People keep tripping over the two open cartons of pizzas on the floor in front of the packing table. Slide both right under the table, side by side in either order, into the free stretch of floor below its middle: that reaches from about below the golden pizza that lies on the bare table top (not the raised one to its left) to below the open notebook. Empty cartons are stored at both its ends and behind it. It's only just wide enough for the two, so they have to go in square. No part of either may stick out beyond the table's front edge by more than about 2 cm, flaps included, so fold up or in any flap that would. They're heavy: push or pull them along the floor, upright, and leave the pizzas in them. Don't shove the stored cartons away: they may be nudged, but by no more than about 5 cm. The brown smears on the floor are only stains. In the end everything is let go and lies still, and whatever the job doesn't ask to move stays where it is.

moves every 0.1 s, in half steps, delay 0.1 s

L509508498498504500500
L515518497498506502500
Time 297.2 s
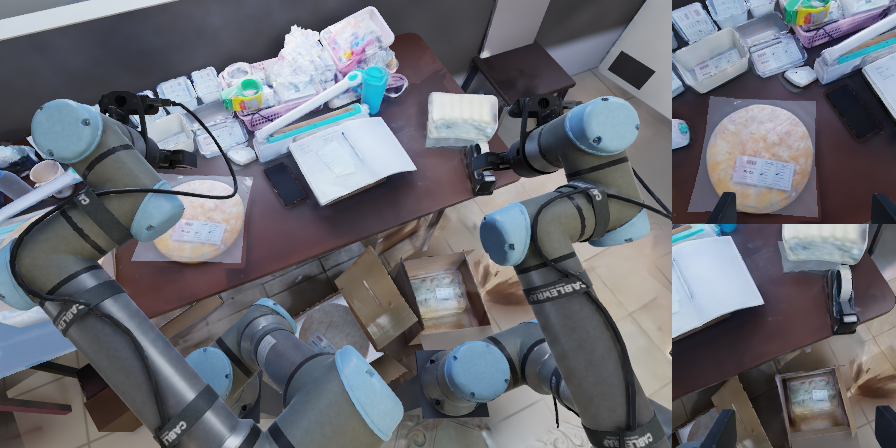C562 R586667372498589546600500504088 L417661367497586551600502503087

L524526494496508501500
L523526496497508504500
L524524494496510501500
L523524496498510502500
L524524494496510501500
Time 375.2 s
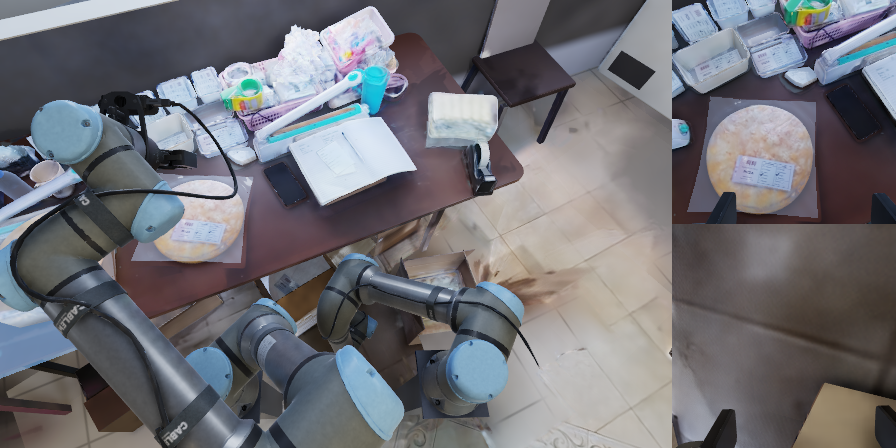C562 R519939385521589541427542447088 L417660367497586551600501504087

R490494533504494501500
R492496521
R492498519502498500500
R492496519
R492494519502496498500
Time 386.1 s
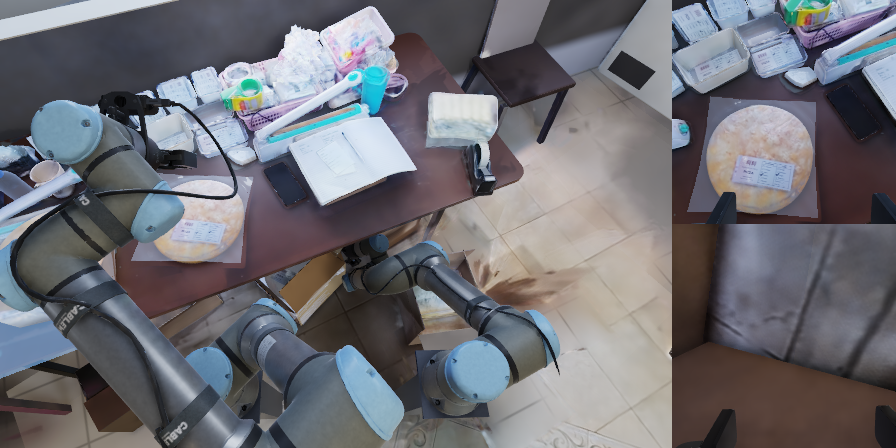C562 R501925434446582518562554443088 L417660367497586551600502504087

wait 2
R492500490
R483502482
R478502479
R476498485
R482498486
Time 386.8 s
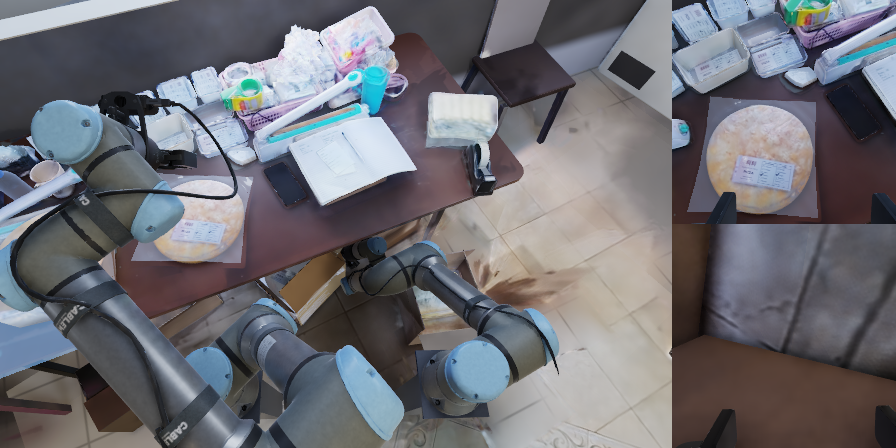C562 R499926431446582518562554443088 L417660367497586551600502504087

R484498489
R489494496502502498500
R491492496
R493490495
R491490496502502502500
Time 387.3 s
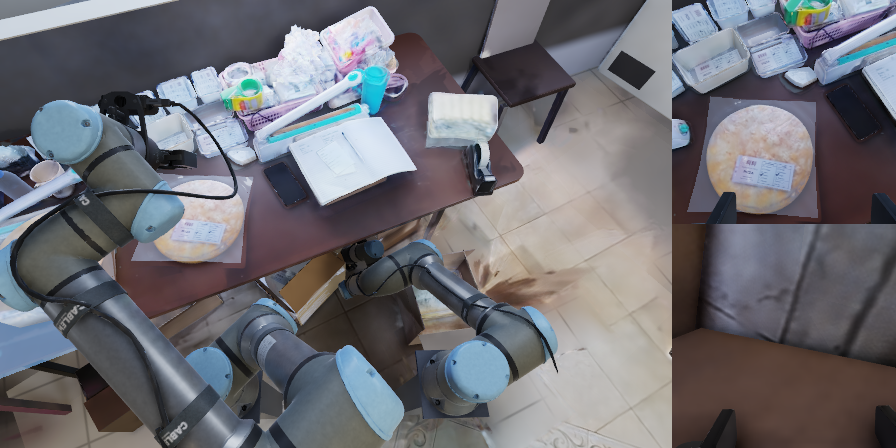C562 R497926429447583519562553442088 L417660367497586551600502504087

R489490494
R487490493
R488492487500500502500
R488492487502502502500
R486492487
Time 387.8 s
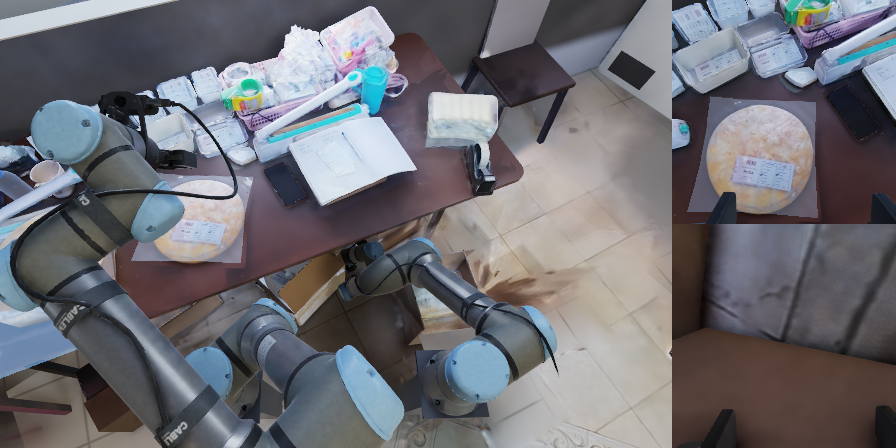C562 R497925427447582521561554442088 L417660367497586551600502504087

R486492487502502502500
R486492487
R486492487501502504500
R486492487
R486492487502504502500
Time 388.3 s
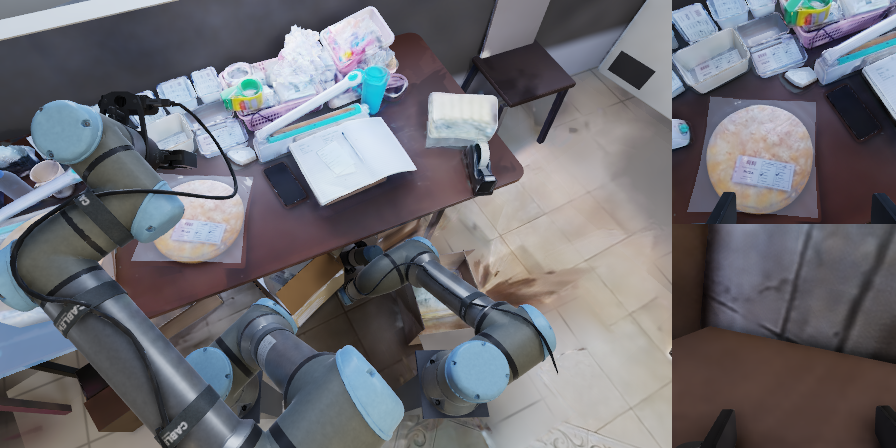C562 R496924425447581523559555441088 L417660367497586551600501504087

R489496484
R483494480502504502500
R480494478
R482494486501502504500
R477494473501506504500
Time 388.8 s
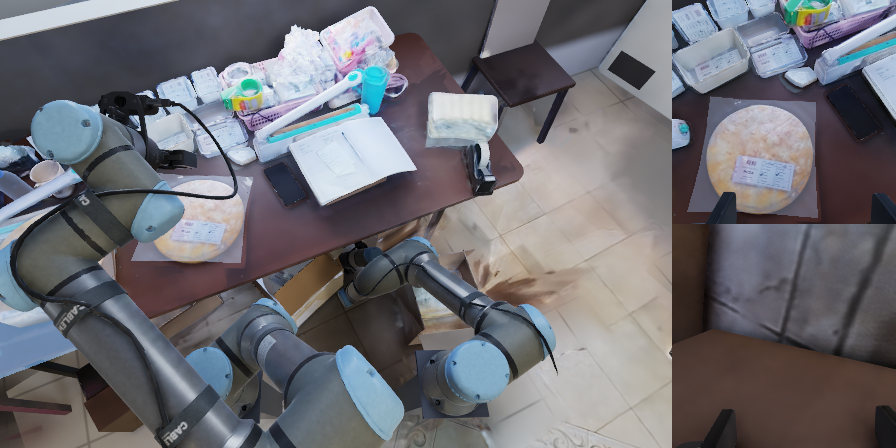C562 R495924423447581525557556440088 L417660367497586551600501504087

R487496485
R487496483
R487496481502502502500
R487496483
R487494483
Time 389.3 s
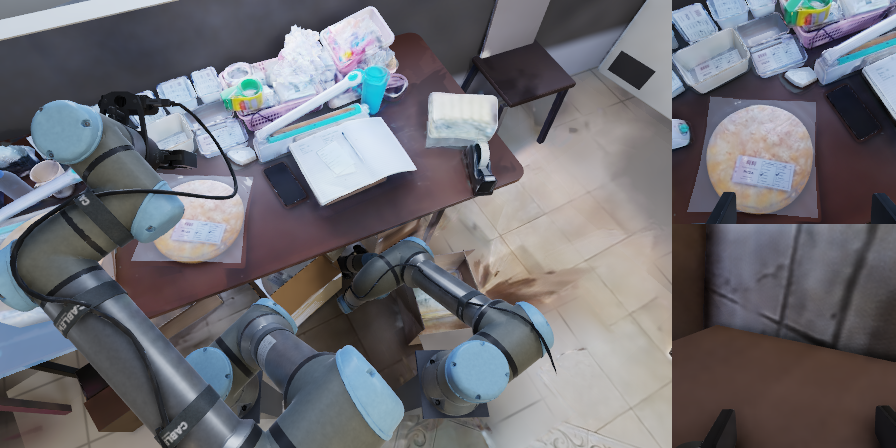C562 R494923420447580527554557439088 L417660367497586551600501504087

R485494481502502502500
R480494480
R484494487502504502500
R479494482
R487494485502504502500
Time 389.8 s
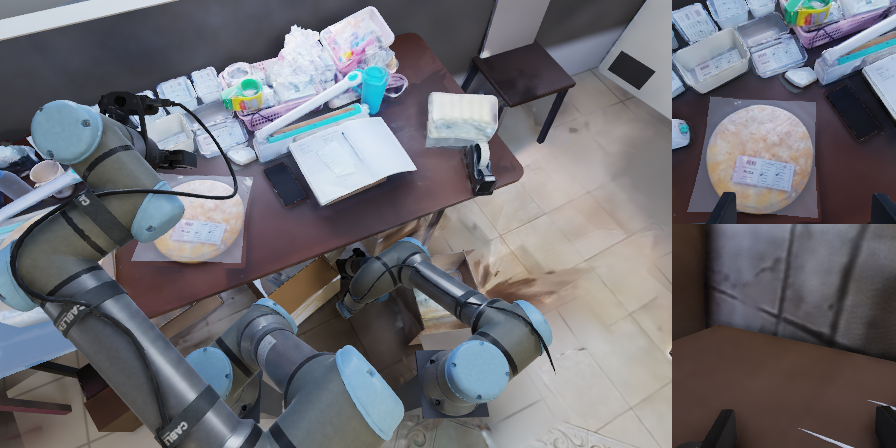C562 R493923418447580529553558438088 L417660367497586551600501504087

R476494477501506504500
R487496485
R485498485502502502500
R485496481
R487496483502502502500
